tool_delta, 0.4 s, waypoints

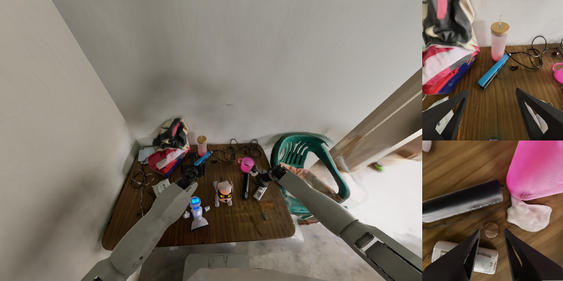R 332 843 405, -35 91 22, 54 1 84, 47. L -95 658 411, 0 61 79, 100 1 -1, 88. Base. Camera 865, 1 73 69, 100 -1 0

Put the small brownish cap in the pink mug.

R509496504500501499501 L500500500500500500502 B500500500
